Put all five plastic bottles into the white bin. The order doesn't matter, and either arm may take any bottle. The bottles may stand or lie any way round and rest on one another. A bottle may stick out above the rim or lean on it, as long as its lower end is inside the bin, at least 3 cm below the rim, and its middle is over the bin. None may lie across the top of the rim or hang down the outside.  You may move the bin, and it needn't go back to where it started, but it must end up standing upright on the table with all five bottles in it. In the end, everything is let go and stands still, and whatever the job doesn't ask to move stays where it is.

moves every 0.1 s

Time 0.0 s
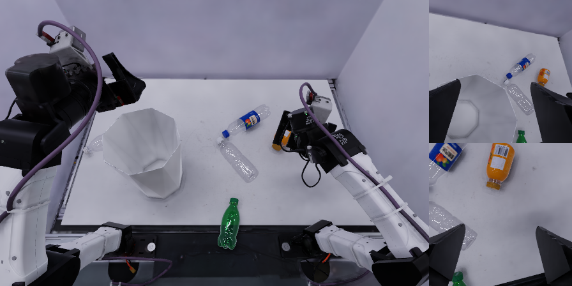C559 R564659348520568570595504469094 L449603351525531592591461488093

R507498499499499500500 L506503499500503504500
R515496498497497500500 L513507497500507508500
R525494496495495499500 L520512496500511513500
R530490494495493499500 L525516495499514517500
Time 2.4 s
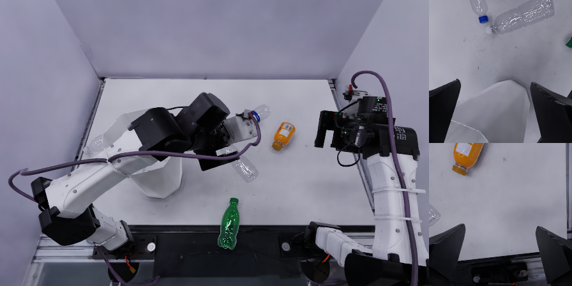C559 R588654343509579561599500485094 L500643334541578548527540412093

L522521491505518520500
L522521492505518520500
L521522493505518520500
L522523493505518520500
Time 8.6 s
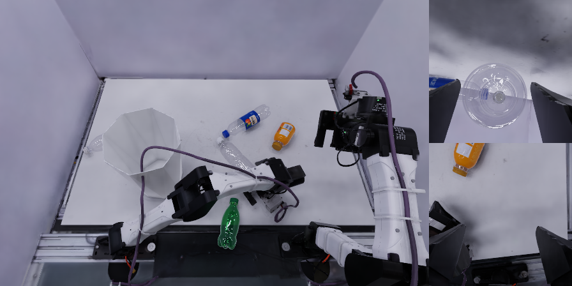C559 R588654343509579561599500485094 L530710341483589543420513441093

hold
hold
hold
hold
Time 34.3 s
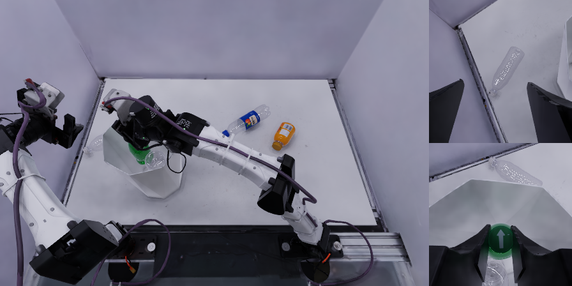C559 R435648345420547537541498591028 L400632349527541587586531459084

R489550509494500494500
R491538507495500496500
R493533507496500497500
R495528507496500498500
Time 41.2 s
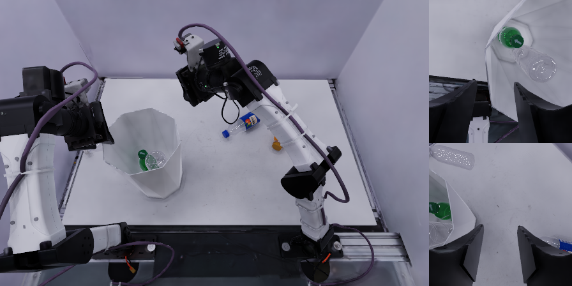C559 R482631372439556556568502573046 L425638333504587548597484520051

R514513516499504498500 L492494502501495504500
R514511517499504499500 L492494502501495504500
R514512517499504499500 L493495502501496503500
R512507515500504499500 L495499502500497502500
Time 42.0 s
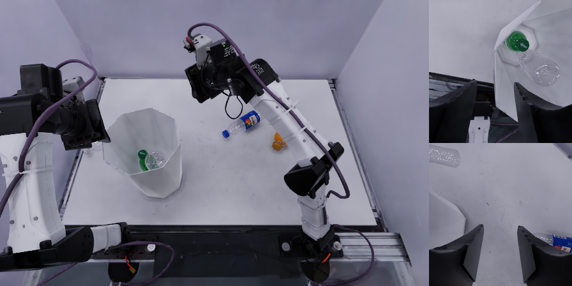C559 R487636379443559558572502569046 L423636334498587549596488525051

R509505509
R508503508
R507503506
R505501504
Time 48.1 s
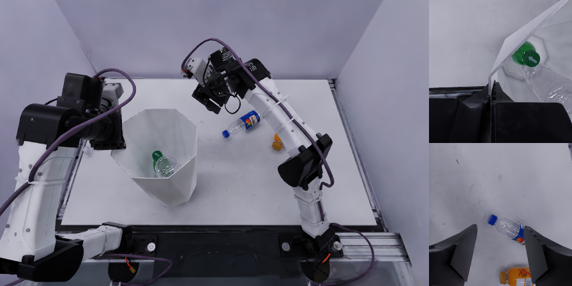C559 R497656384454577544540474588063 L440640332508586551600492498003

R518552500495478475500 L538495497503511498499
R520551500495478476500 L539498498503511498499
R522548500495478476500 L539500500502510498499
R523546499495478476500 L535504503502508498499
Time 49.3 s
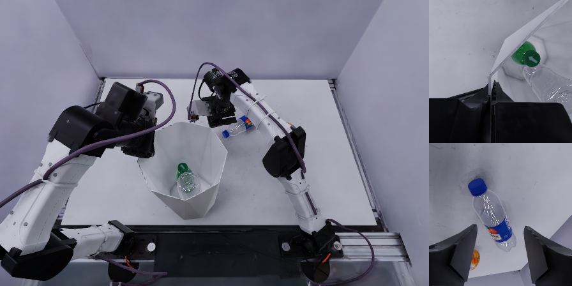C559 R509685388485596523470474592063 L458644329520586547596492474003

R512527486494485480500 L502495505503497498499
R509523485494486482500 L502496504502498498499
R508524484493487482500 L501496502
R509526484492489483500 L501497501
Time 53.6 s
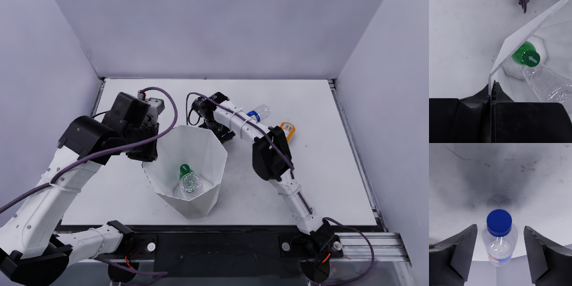C559 R510708385512598517444492583063 L459651330520585549597491476003

R500513500 L501510500
R501516499 L501512499
R502517498 L500512499
R502515498 L501510499
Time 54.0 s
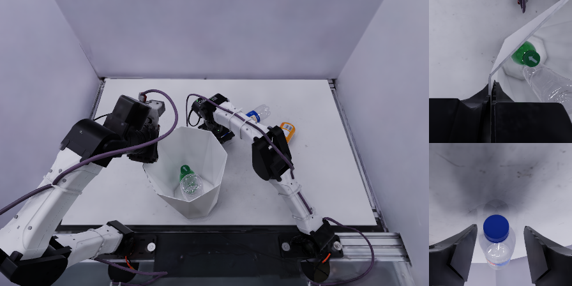C559 R510710385511598518444491582063 L459653330520585549597491476003

R502512497 L501507499
R503510497 L501505499
R503509497500501497500 L501505499
R503509496500501497500 L500505499
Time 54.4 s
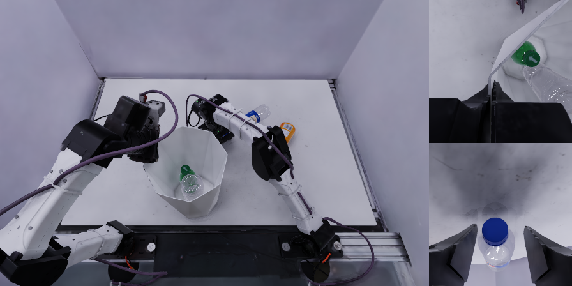C559 R510711385511598519444491582063 L459653331521585549597490476003

R503509496500501497500 L500505498
R503508496 L500504498
R501503498 L500502499
L500502500
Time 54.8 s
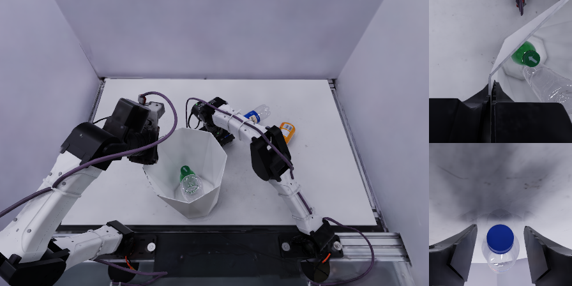C559 R511713384514597518444493583063 L458654330521584550597490476003

L500502500
L501502500
L501503500
L500502501
L500502501
L500502501
L500502501
L500502501
L500502501
L500502501
L500502501
L501502501
L501502500
R500500500499500500460 L501502500499500501534
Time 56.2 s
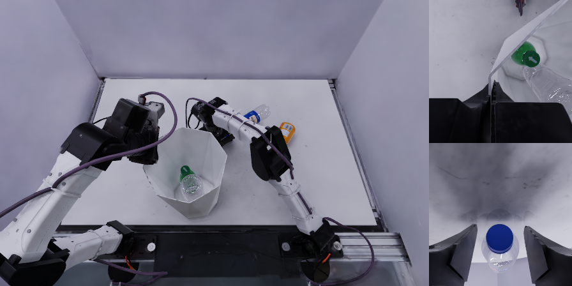C559 R511713384514597518445492583057 L459654330521584550597490476005

R500500500499500500460 L500502500499500501534
R500500500500500500460 L498502498499500502528
R499499501500500501472 L495500496
R499499501500500501472 L495499495
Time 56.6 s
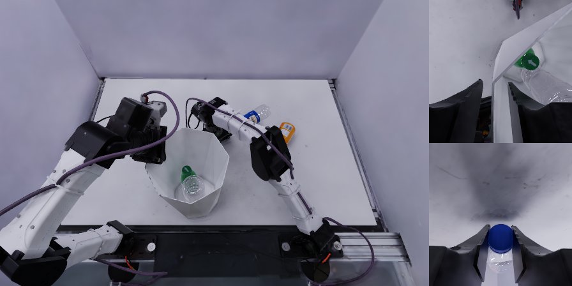C559 R511713384514597518445492583029 L460655331522584550596489476036

R499500501500500501472 L495499495
L495499495
L495499495
L496498497
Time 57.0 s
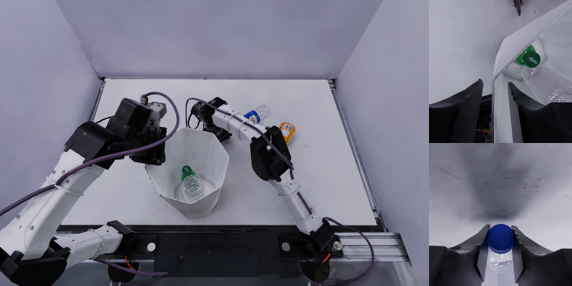C559 R511713384514597518445492583029 L460655331522585549596489476036

R499485502 L494483495
R499471503501500501490 L492468494501500500500
R501454507501503508490 L490449492
R505445509501505514490 L489440490
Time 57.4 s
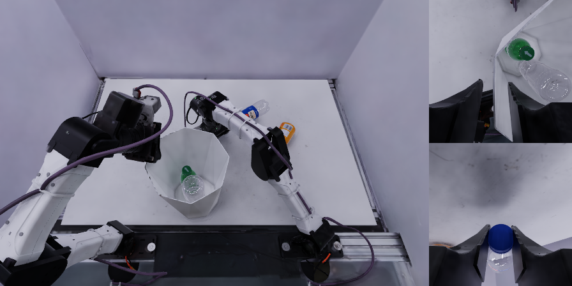C559 R508705387509597521445487583029 L458643328523582552596488476036

R507444505499506518490 L483456498498501503500
R509441504499507521490 L477475506496502506500
R506440502501506520490 L477493510495503508500
R500433498502505522490 L478501515495506508500
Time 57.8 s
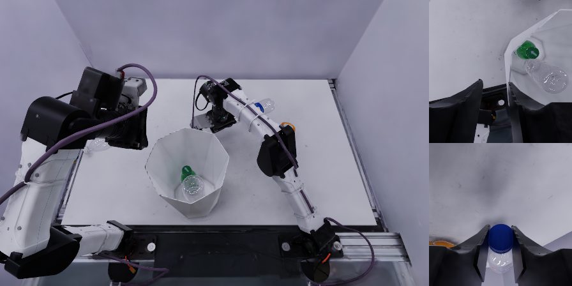C559 R511696390497598518453483587029 L452633331518583552597493478036

R495429496503504524490 L481501520497508507500
R494435495503503523490 L482500521498508505500
R496435492503503522490 L484502523498509506500
R496434490503504523490 L486505524498510506500
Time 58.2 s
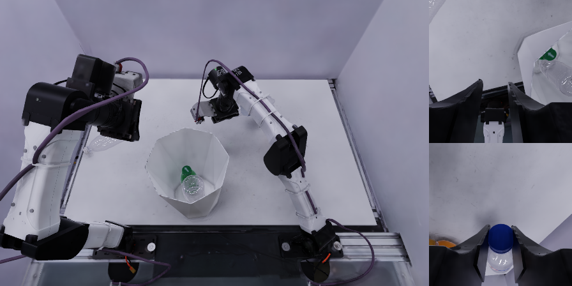C559 R510682389480596519460474588029 L445634337514586548597499474036

R495434489503503522490 L487507524498510506500
R492431486504503523490 L487510525497510505500
R491430483504502523490 L487512525497510505500
R491433480504502522490 L488513526497509505500
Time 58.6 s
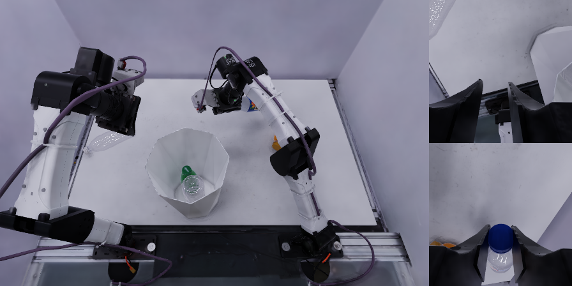C559 R508668387464591522468466589029 L440638343511590543595504468036

R489433478504501522490 L489515526497509506540
R489436477503501522490 L489516528497509506540
R488441478503500521490 L489515528498509505540
R487443477502500521490 L487516530498509505520
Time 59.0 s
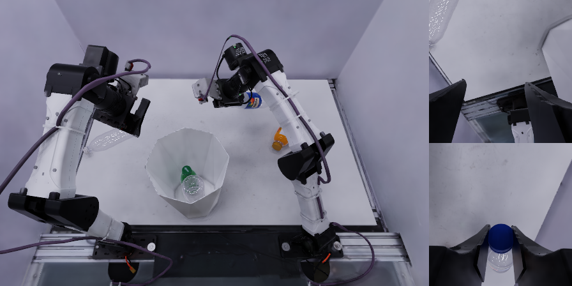C559 R506654381451584524475460588029 L437644348508593536592507461083

R486442476503500522490 L487517530498509506515
R485440476504499522490 L488517530498508506505
R485437475505499522490 L487518530498508506500
R484435475505499522490 L486518530499508506500
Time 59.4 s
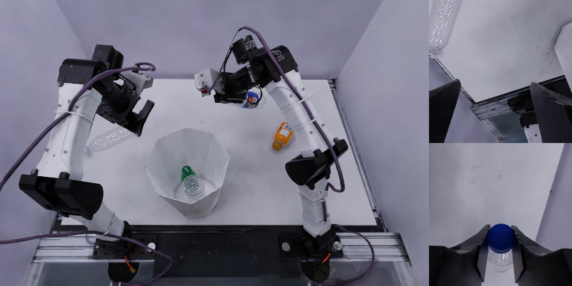C559 R504642376440576525483457589029 L434651354506596529588509453093

R483438475505498522490 L485518529499507506500
R482437472505498522490 L484519528499507507500
R482433469506497523490 L484521528498508507500
R483433468506497523490 L484521528497508507500
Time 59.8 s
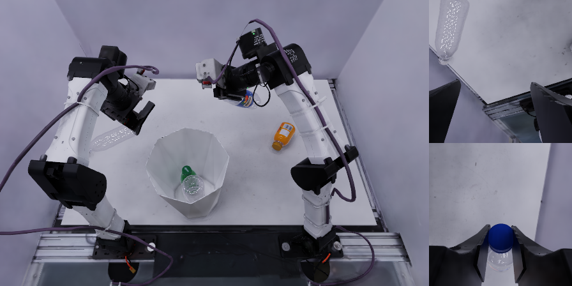C559 R500629370429565527490453588029 L430657360502597525584512447093

R483435468506496522490 L483522527497507507500
R483439469505496522490 L483522527497507507500
R483443471504496521490 L483521526498507507500
R484441469504496521490 L483521526498507507500
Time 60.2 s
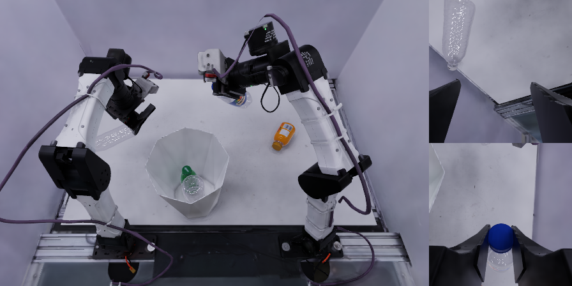C559 R497617362420554527497451587029 L427664366497598519579514441093

R485438468505496522490 L483522527498507507500
R486437467505496522490 L483522526497507507500
R487434465505496523490 L482522526497507507500
R488435464505496523490 L481523525497507507500
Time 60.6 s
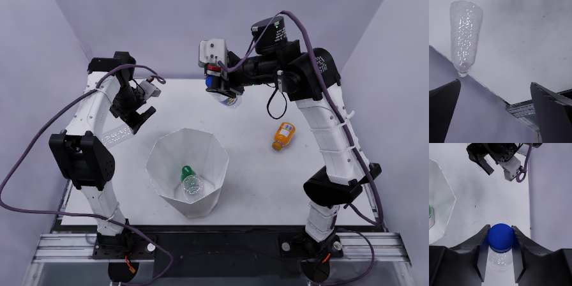C559 R494607356414543527502450587029 L424670371492599515575515435093

R488438465504496522490 L481522524497507507500
R488441464503496521490 L481523523497507507500
R488441464503495522490 L481523524497507507500
R490442464503496522490 L481523523497507507500
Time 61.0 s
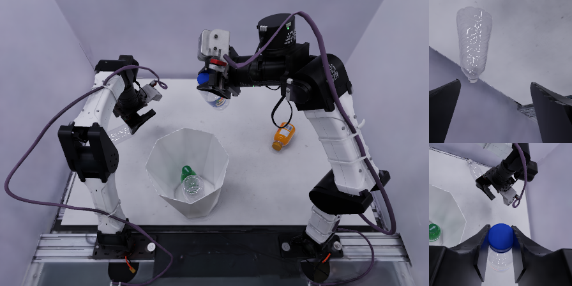C559 R489594346407528524508452587029 L420679377487599510568517429093

R491440461502496522490 L479527525496508508500
R492439459501496523490 L477530526496508509500
R495449469502497519490 L481524521497507507500
R495454469500498519490 L481522519497506507500
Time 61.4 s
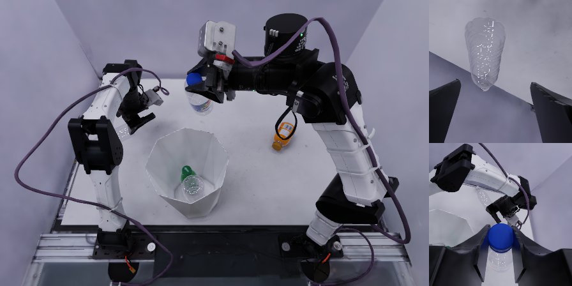C559 R485584336403515518510456589029 L416687382481598506562517423093

R495458467498498518490 L481520518497506506500
R490464459494497518490 L484514516499505505500
R489464457493497518490 L487511511499503503500
R495469470494499516490 L490505505
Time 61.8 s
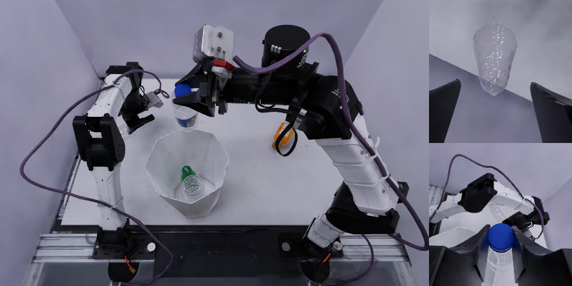C559 R480581324401508512508464593029 L413691385477597506558518420093

R497472476494501515490 L492502503
R498476481495501514490 L493502503
R496479480495501512490 L493502503
R497478480496500512490 L494502502
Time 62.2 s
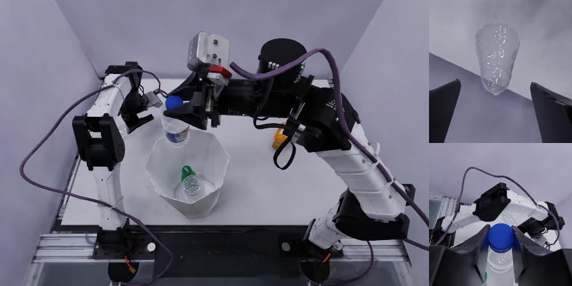C559 R477580317401505510508473596029 L412691386477597506557519420093

R500477484497501512490 L496503502
R503479487497501511490 L498503501
R504478488498501511490
R504477489499501511490
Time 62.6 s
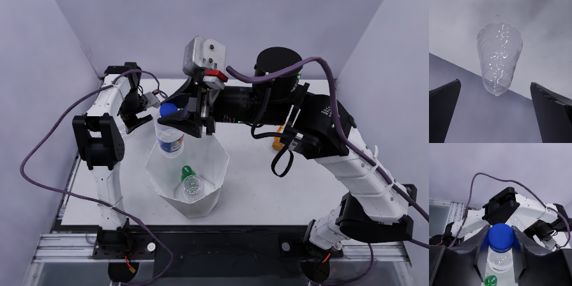C559 R475581314400503509508478597029 L411692386476597505557518420093

R504478489499501511490
R504479489499501510490
R505479491500501510490
R506478493501502510490
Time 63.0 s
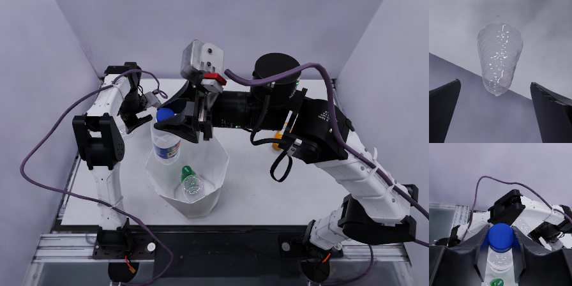C559 R474581311400502508507482598029 L411692386476597506557518420093

R507479496502502509490
R508478497503502509490
R508478497503502509490
R508478497503502509490
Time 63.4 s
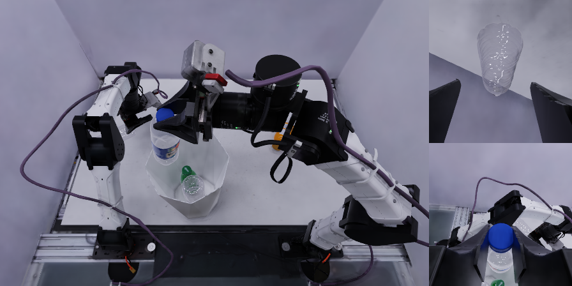C559 R474581311400501508508482598029 L411692386476597506557518420093

R507479497503501508490
R505483497502501506490
R501490499501500504490
R498498501
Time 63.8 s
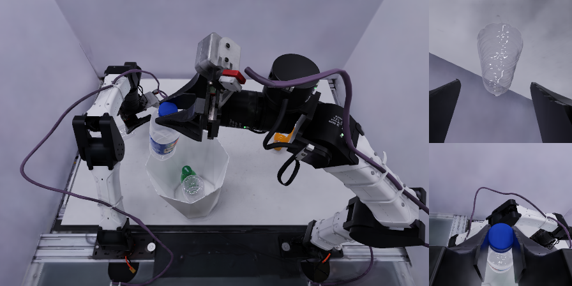C559 R476575310401493509510481598029 L411692386476597506557518420093

R498502501
R498504502
R498505502
R498505501
R498505501
R498505501
R498504501
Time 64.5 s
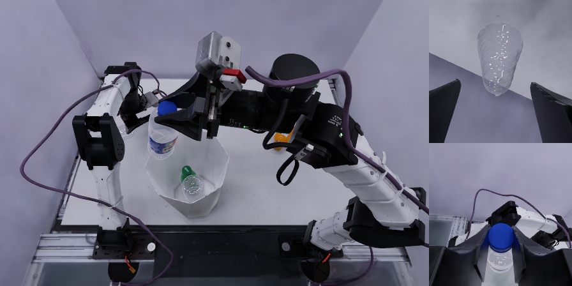C559 R476574310401492509511481598029 L411692386476597506557518420093

R499504501
R499503501
R499503500
R498503500
R498503499
R498503500
R499503500
R499502500
hold
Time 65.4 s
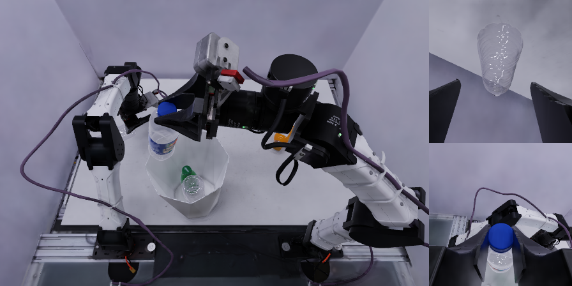C559 R476575310401493509510481598029 L411692386476597506557518420093

hold
hold
hold
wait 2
R498508501500500499504
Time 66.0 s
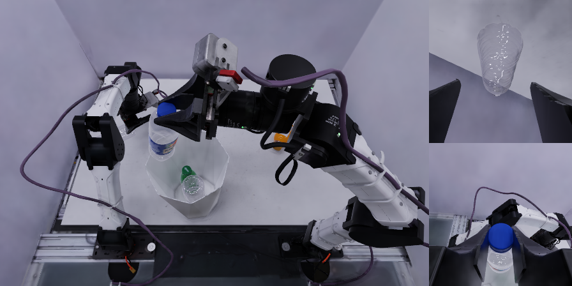C559 R476576310401494509510481598029 L411692386476597506557518420093

R495517502499500497500
R494530503498500495500
R496532502498500495500
R499529501499500497500
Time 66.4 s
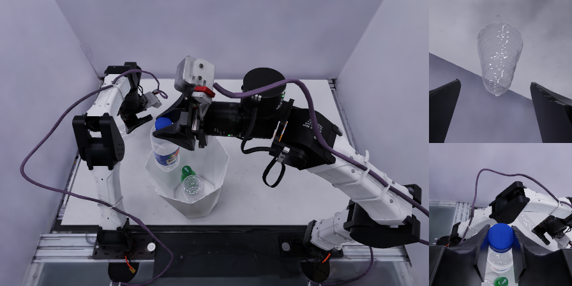C559 R472590312401506509508486599029 L411692386476597506557518420093

R501523499500500499500
R502519499501500501500
R501519499501500501500
R499520500501500501500
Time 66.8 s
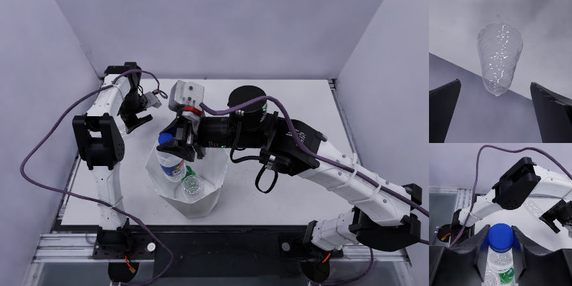C559 R470604313401514509507489599029 L411692386476597506557518420093

R497521501501500501500
R497522502501500501500
R497523502501500502500
R497522501501500502500
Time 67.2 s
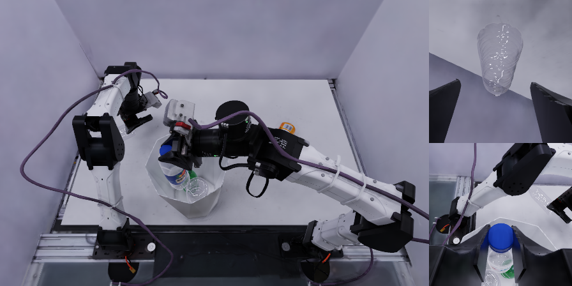C559 R468619314403521508506492599029 L411692386476597506557518420093

R497520501501500502500
R497518501501500503500
R496519502501500503500
R495523502500500502500 L498504499496500504500
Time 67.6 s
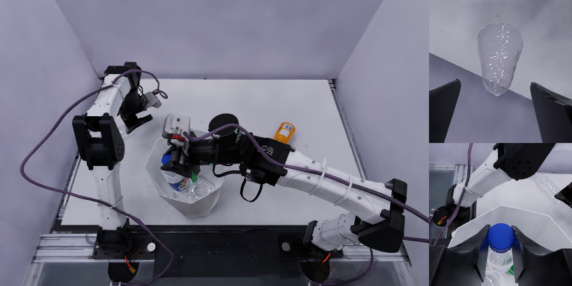C559 R467631314404526507506494600029 L411692386476597506557519420093

R494524502500500502500 L496508498492501507500
R493525502500500502500 L495520499487502511500
R493528503499500501500 L494533495483502514500
R493519503 L496532491483502512500
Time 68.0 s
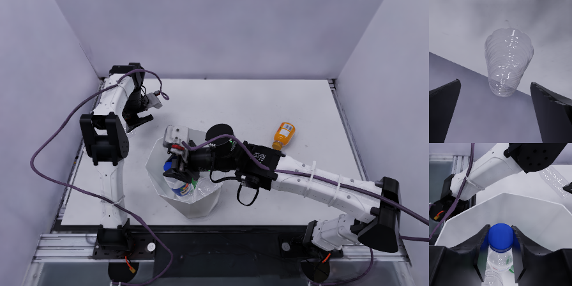C559 R466640315404528507506495600029 L409694389471596503556519419093

R493518503500500501500 L497529490487502509500
R493516502500499501500 L496520493493501506500
R494516501 L495516496496500505500
R495515502500499501500 L496519497496500504500
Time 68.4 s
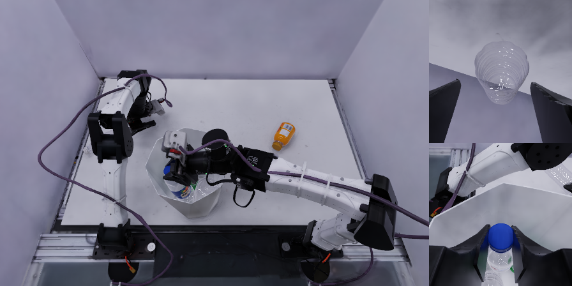C559 R465648315405531507506497600029 L410701389465594496553516417093

R496512500 L496520496496500504500
R496508501500499502500 L497521495495500503500
R496507500 L497521494495500503500
R496507500500500501500 L497520494495500503500
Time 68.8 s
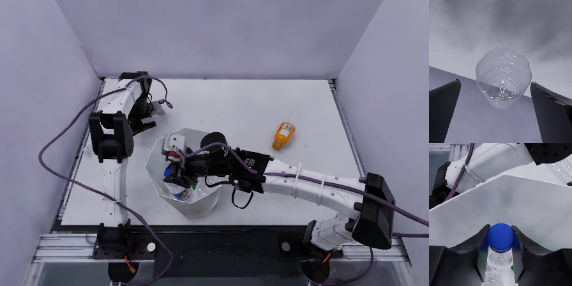C559 R464652315405532506505497600029 L409704389465594496553517417093

R496507500 L497520493495500503500
R496507500 L497519493495500503500
R497505502 L497518493495500503500
R498503502 L497515493495500502500
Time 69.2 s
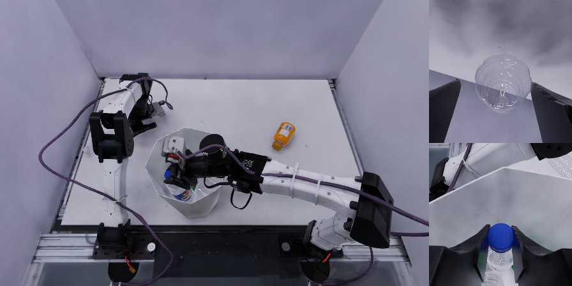C559 R464655315406533506505498600029 L409706390465593497553517417093

R498500502 L497514493495500502500
R498498502 L498513492495500502500
R498498501 L497513492495500502500
R498498501 L497513491494500502500
